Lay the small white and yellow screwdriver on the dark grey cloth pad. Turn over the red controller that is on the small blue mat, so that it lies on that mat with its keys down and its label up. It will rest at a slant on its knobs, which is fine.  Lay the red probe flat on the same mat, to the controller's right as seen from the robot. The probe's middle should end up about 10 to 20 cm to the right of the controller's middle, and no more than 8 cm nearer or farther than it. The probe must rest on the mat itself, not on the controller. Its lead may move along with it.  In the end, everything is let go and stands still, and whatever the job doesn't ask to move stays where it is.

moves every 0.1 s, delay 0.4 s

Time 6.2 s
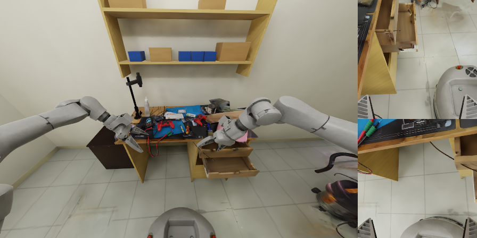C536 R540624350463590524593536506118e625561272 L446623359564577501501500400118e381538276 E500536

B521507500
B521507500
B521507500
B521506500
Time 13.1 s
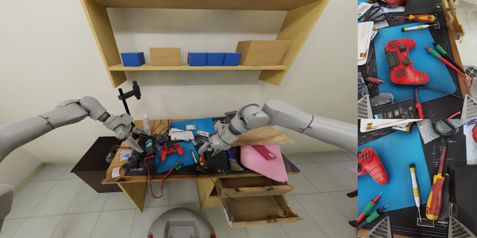C536 R538639345470594516595529509066e622561281 L448629357564577501501500400118e383543273 E500536

R486528544507493487500e452476544
R488521528505497497500
R494520509
R498514501e495498503
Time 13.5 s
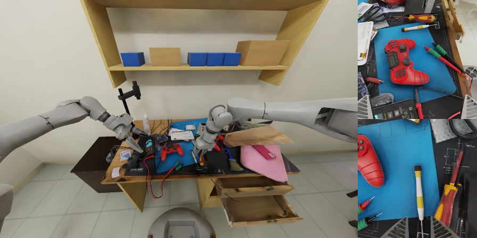C536 R530652354493599512598504521025e609551302 L448629357564577501501500400118e382543273 E500536

R498507499e497495503
R496498503
R497499501
R498499500
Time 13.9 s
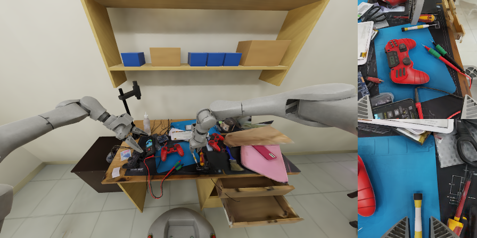C536 R528660360496599516597500524025e600547310 L448629357564577501501500400118e383543273 E500536

R498499500
hold
hold
hold
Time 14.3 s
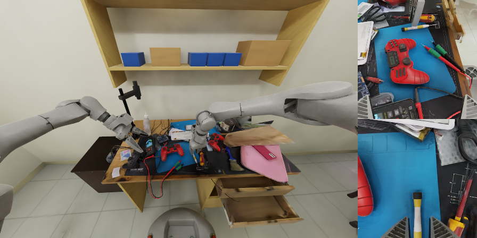C536 R527659361496598517597500524025e599546311 L448629357564577501501500400118e383543273 E500536

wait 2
R499504500
R499507501
R500511501
R501514501e493492505
R501513501e492488506
R498503507
R499502505
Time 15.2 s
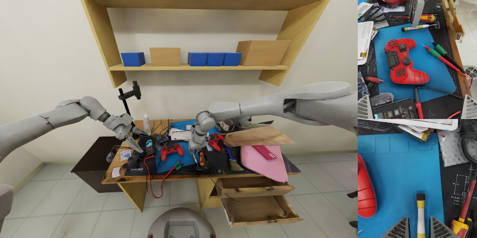C536 R526661362495598517597501523025e598546311 L448629357564577501501500400118e383543273 E500536

R501504502
R502503501e496494503
R502503500e497494503
R499498503
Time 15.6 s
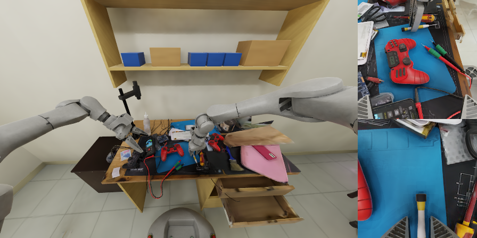C536 R526664362495599517597501523025e597544313 L448629357564577501501500400118e383543273 E500536

R500500502
hold
hold
hold
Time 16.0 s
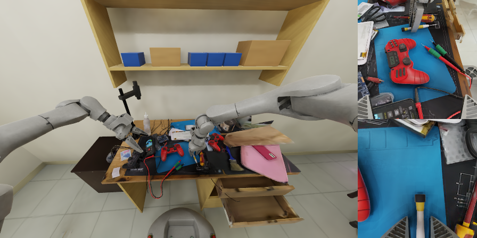C536 R526665362495599517597501524025e596543313 L448629357564577501501500400118e383543273 E500536

hold
R500500499500500500495
R500500499500500500495
R501500499500500500492
R501500500500501500492
R501500500500501500492
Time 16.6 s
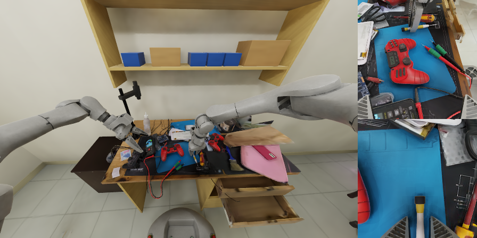C536 R526665362495598517597501523024e596543313 L448629357564577501501500400118e383543273 E500536

R501500500500500500494
R501500500500500500495
R501501500500500500495
R500500500500500500495
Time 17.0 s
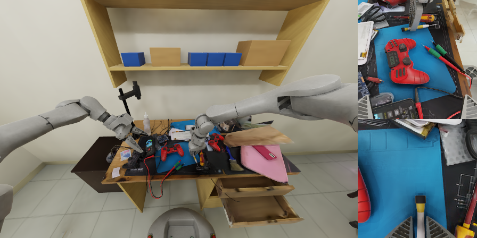C536 R526665362495598517597501523012e596543313 L448629357564577501501500400118e383543273 E500536

R500500500500500500495
R500500500500500500506
hold
hold
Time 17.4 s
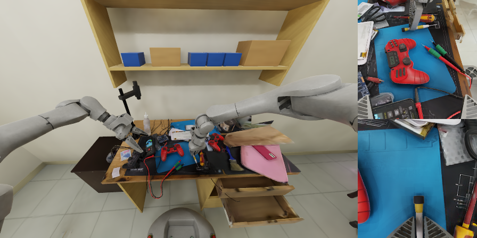C536 R526665362495598517597501523009e596543313 L448629357564577501501500400118e383543273 E500536

hold
R500490500
R500480500
R502464501
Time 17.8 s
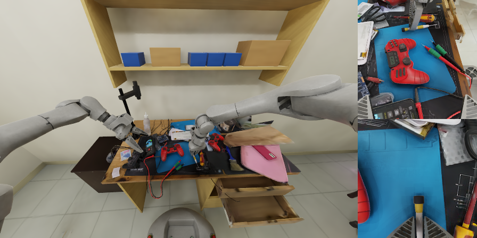C536 R526665362495598517597501523009e596542313 L448629357564577501501500400118e383543273 E500536

R502453503e506467499
R521462504501502500500e517469491
R541475504501504500500
R554489501500505500500
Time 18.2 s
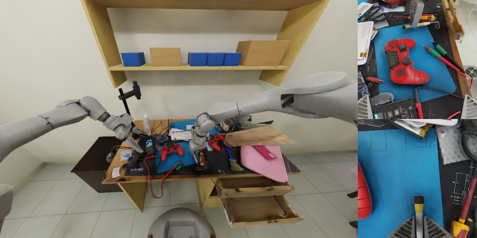C536 R527659361496599516597500523009e598539312 L448629357564577501501500400118e383543273 E500536

R559495501501505500500
R559501500501506500500
R557504501501507501500
R537521501501504501500
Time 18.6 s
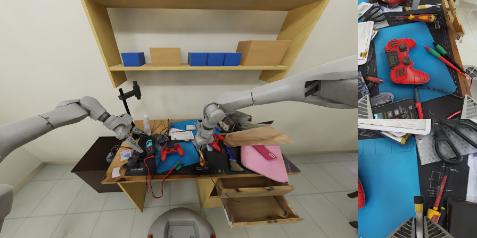C536 R541649361497599516598500519009e607531307 L448629357564577501501500400118e383543273 E500536

R519535501
R507536499
R503528499
R500518500
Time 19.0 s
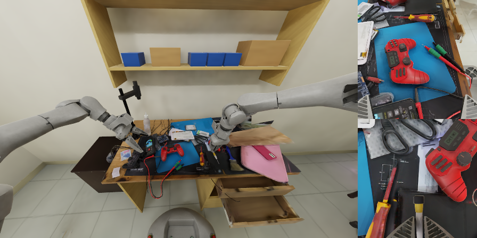C536 R561652361498598518599500512009e617533298 L448629357564577501501500400118e383543273 E500536

R500513500
R500506501
R500503501
hold
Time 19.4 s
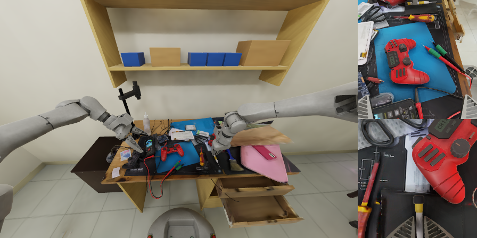C536 R563663361497598517599501511009e617537297 L448629357564577501501500400118e382543273 E500536

hold
hold
hold
hold
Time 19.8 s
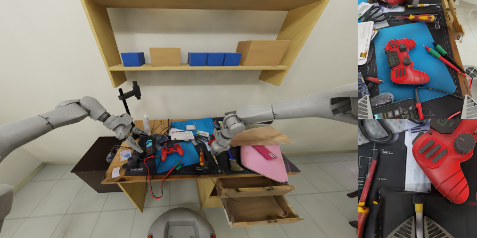C536 R563665361497598517599501511009e617538297 L448629357564577501501500400118e383543273 E500536

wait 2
R500500500500500500540
R500500500500500500540
R500500500500500500540
R500500500500500500540
R500500500500500500532
R500500500500500500515
hold
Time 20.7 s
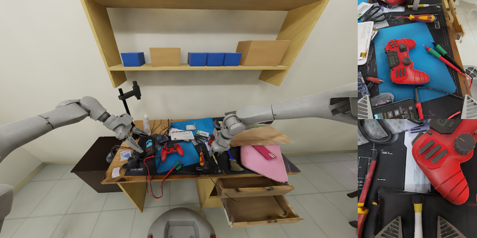C536 R563665361497598517599501511054e617538298 L448629357564577501501500400118e383543273 E500536

hold
hold
hold
R500486500
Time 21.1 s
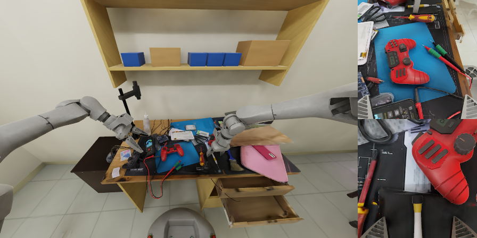C536 R563665361497598517599501511084e617538297 L448629357564577501501500400118e383543273 E500536

R500472500
R499454500499491499500
R498444502499481498500
R486450506499476498500
R476463508499476498500
R469481507499474498500e477495523
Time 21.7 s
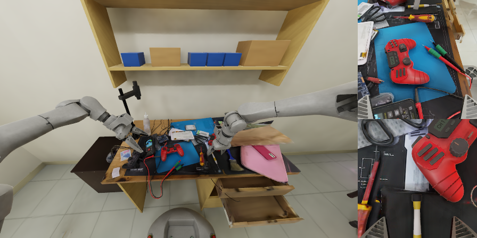C536 R563657360498599516599500516084e617534298 L448629357564577501501500400118e383543273 E500536

R467494506499473497500e474503525
R463505500497474496500
R456506500497474497500
R453505502497473497500
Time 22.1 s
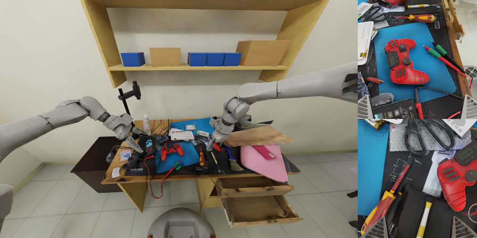C536 R554641363495599514587498549084e611527303 L448629357564577501501500400118e383543273 E500536

R454505501497473497500
R453505502498474497500
R453504502498474497500
R451503503498474497500
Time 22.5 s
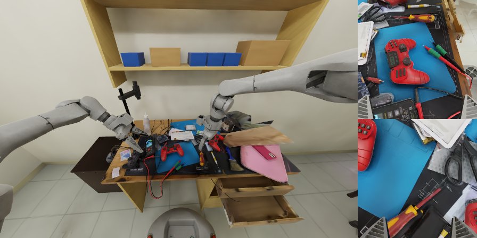C536 R538643365494599510563496577084e598528312 L448629357564577501501500400118e383543273 E500536

R451504504498474497500
R451503505498473497500
R451501507499473498500
R451500508499473498500
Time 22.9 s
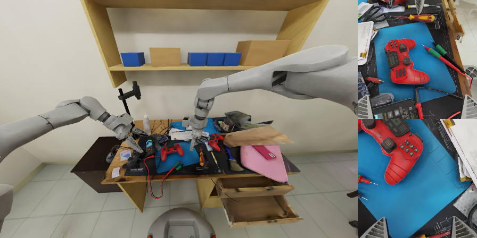C536 R520645367496600505531497595084e580528319 L448629357564577501501500400118e383543273 E500536

R451501507499473498500
R460503504499479498500
R470503501499485499500
R485502500500493500500e488512498
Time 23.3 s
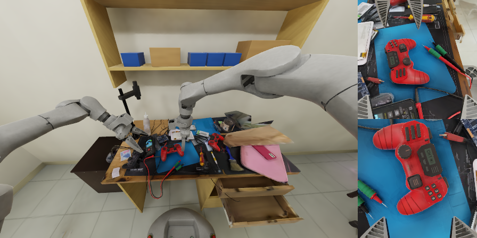C536 R503646369498600501494499600084e562529321 L448629357564577501501500400118e383543273 E500536

R495502499e498507500
R501502498
hold
hold
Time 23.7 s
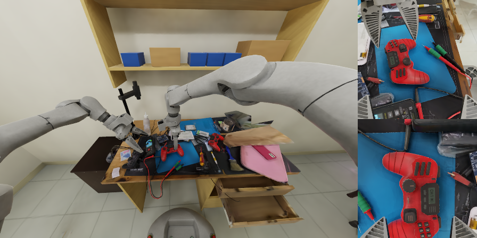C536 R490646371500600500471500596084e550532320 L448629357564577501501500400118e383543273 E500536

hold
hold
hold
R499505499
R499511499
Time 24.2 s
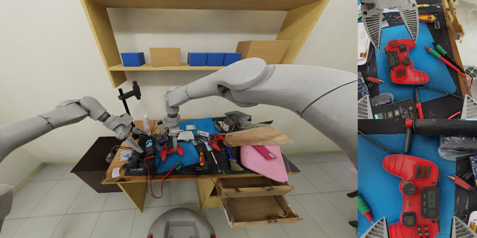C536 R491647371500600500471500596084e550534320 L448629357564577501501500400118e383543273 E500536

R499519500
R500525501500499499500
R500528500
R499528498
R499522498
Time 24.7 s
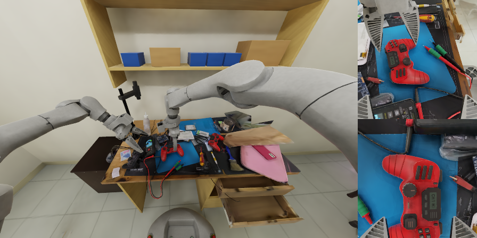C536 R490650370500600500472500596084e550537320 L448629357564577501501500400118e383543273 E500536

R499516499e500519497
R500508501e501513498
R502505498
hold
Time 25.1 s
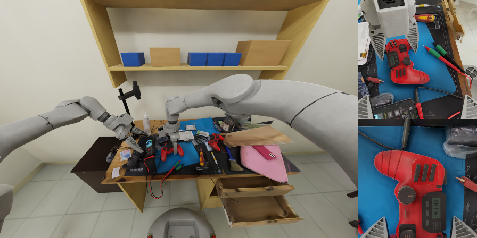C536 R490660370500600499472501596084e548544319 L448629357564577501501500400118e383543273 E500536

hold
hold
hold
hold
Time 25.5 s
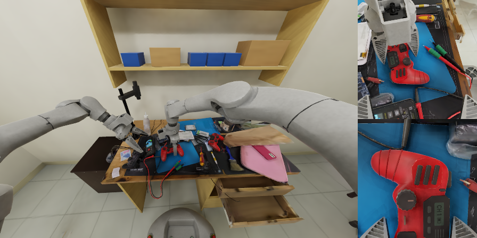C536 R490663370500600500471501596084e548547318 L448629357564577501501500400118e383543273 E500536

R500500500500500500493
R500500500500500500493
R500500500500500500486
R500500500500500500486
R500500500500500500486
R500500500500500500486
R500500500500500500493
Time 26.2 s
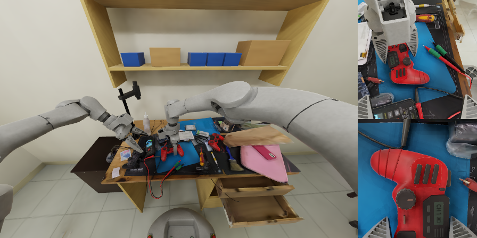C536 R490663370501600500471501596072e548547318 L448629357564577501501500400118e383543273 E500536

R500500500500500500493
R500500500500500500493
hold
hold
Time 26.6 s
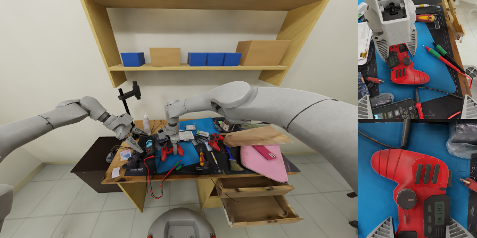C536 R490663370501600500471501596067e548547318 L448629357564577501501500400118e383543273 E500536

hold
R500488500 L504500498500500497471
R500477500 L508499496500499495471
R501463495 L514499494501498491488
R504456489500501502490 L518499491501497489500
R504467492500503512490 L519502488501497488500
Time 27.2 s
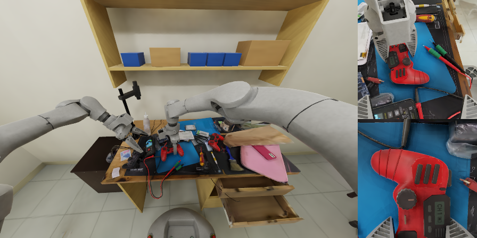C536 R491662370501600499471501596067e549545319 L448628356565576501501500400102e382543273 E500536

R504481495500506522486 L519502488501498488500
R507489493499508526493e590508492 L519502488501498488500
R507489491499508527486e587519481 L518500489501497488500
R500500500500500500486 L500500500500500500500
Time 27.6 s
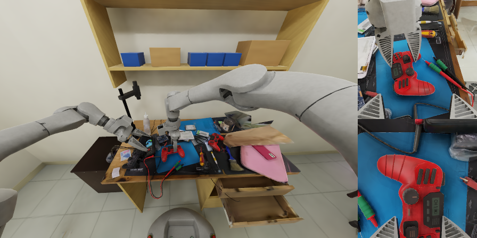C536 R491649366494600499472499596055e560537320 L455627354576565505506501400088e382544270 E500536

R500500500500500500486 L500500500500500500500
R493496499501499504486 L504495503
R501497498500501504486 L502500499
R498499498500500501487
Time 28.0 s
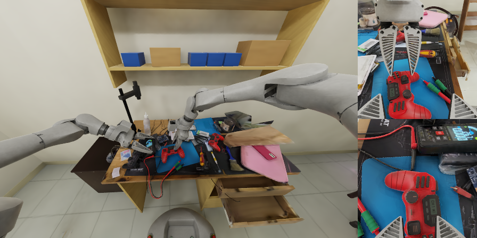C536 R494646365470595499481495598031e584537319 L460628351582557507507501400088e381546267 E500536

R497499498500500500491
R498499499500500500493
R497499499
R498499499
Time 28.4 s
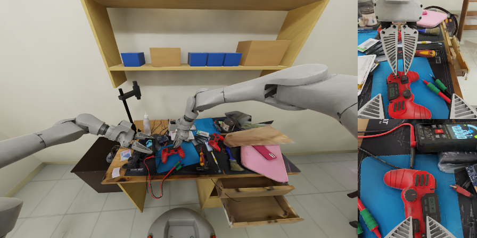C536 R492646365468595501479492598010e584538319 L460627352583555508509502400088e381546267 E500536

R498499499
hold
hold
hold
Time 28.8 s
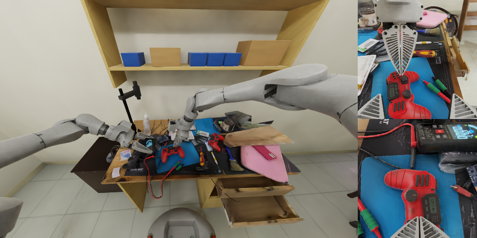C536 R492646365468595501480492598000e583538319 L461627352583555508509502400088e381546267 E500536

R499500501500499495540
R498500502500498490540
R498501503500496483540
R499504504500495478540
R497502505501495482540
R496501504501496487524
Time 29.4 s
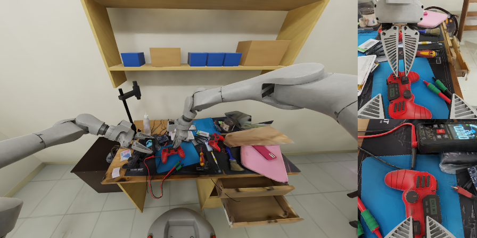C536 R491645365473596500478494597035e576537320 L461627352583555508509502400088e381546267 E500536

R500501503501498493509
R500501502501499497500
R504502502
R505502502
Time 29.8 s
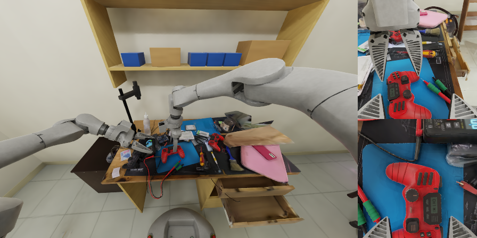C536 R490646366497600498472501596083e558535321 L461627352583555508509502400088e381546267 E500536

R505502502
R505502502
R504501501
R502501500
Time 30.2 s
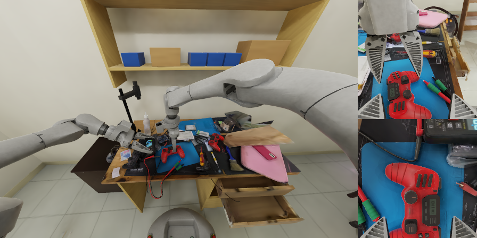C536 R489646366498600499471501596084e554535321 L461627352583555508509502400088e381546267 E500536

hold
hold
hold
R501507500
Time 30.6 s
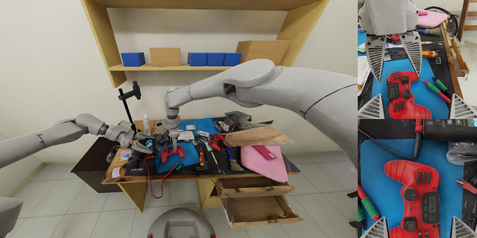C536 R490646366499600499471500596084e554535321 L461627352583555508509502400088e381546267 E500536

R502512500
R501520500
R499525500
R498527499
R497528499
R497522499
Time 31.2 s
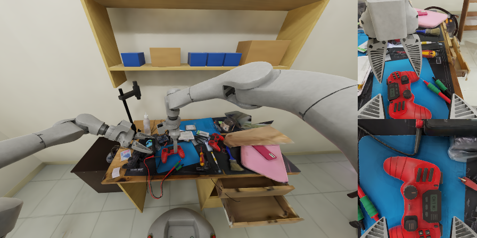C536 R491650366500600499472501596084e554538321 L461627352583555508509502400088e381546267 E500536

R497516499
R497508500
R497503500
R497501500
